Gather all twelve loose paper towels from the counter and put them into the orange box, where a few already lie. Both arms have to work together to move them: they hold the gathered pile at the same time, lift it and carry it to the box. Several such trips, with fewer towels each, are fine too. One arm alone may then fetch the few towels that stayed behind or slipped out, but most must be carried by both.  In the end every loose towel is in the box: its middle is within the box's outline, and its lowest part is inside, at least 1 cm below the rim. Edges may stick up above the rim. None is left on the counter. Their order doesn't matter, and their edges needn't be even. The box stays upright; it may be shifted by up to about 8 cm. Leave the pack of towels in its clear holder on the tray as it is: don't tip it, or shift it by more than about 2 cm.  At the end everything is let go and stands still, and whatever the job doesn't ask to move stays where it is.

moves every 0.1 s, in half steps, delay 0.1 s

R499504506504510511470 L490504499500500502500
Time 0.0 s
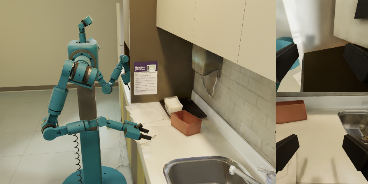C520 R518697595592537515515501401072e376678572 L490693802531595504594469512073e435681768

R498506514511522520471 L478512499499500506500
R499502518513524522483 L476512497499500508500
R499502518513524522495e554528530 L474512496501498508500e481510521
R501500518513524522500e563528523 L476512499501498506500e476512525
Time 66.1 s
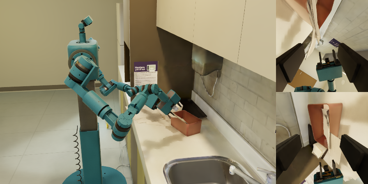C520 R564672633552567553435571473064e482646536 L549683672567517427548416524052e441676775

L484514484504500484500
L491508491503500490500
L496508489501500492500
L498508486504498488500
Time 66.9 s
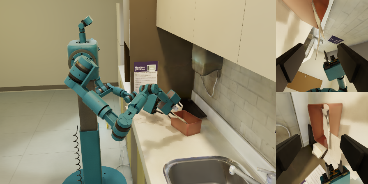C520 R564672633552568553435571473064e482646536 L547686666569511429535409520052e433680765

L503502490
L503500490500500498500
L505500491
L505500493502500498500
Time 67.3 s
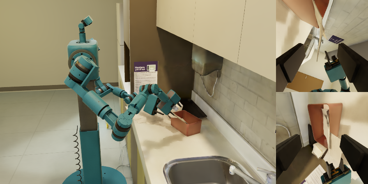C520 R564672633552568553435571473064e482646536 L548687664569510429534408520052e433679762

L505500493
L503500492
L503500494500500498500
L503500496
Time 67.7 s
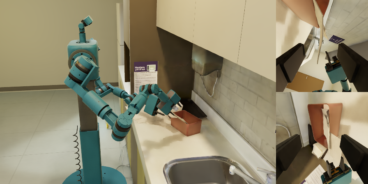C520 R564672633552568553435571473064e482646536 L549687663570510429533408519052e433678760

L503500496
L503500496500500498500
L503500496
L503500496
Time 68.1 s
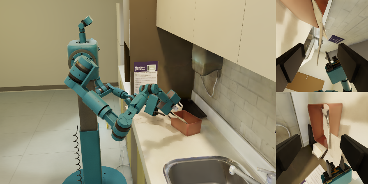C520 R564672633552568553435571473064e482646536 L549687662570510429532407519052e434678759

L503500496502500498500
L503500496
L503500494
L503500494
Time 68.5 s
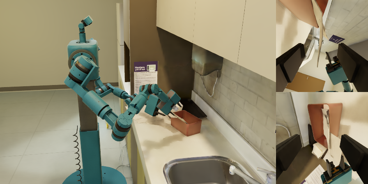C520 R564672633552568553435571473064e482646536 L550687661570510429531407518052e434677758

L503500496
L503500496500500498500
hold
hold
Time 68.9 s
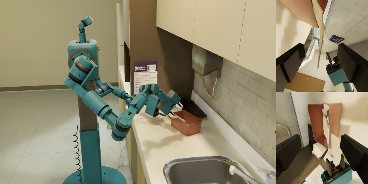C520 R564672633552568553435571473064e482646536 L550687660570509429531407518052e434677757

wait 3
L500500498500500500494
L500500498500500500494
L500500500500500500489
L500500500500500500489
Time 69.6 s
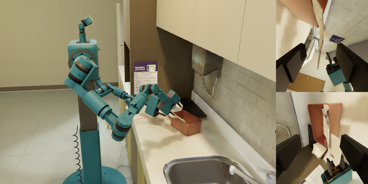C520 R564672633552568553435571473064e482646536 L550688660570509429531407518043e434677757

L500500500500500500489
L500500500500500500489
L500500500500500500489
L500500500500500500489
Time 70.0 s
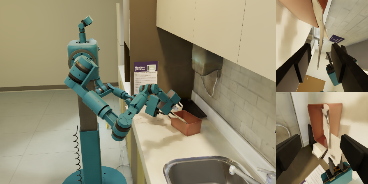C520 R564672633552568553435571473064e482646536 L550688660570509429531407518028e434677757

L500500500500500500489
L500500500500500500489
L500500500500500500490
L500500500500500500492
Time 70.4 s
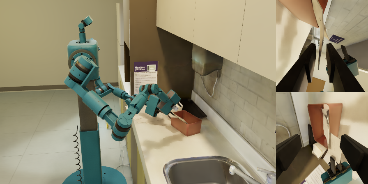C520 R564672633552568553435571473064e482646536 L550687660570509429531407518013e434677757

L500500500500500500493
L500500500500500500495
L500500500500500500495
L500500500500500500495
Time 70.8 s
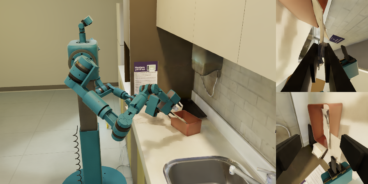C520 R564672633552568553435571473064e482646536 L550687660570509429531407518009e435677757

L500500500500500500495
L502498500497500506504
L504496503492500513500
L506492503487500520500
L507492505484500526500
L509492505484502528500
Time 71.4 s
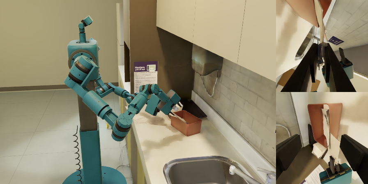C520 R564672633552568553435571473064e482646536 L551686661568513428544414527009e438676760

L509492505484502528500
L509494505484500528500
L509496505484500528500
L511502508492500515500
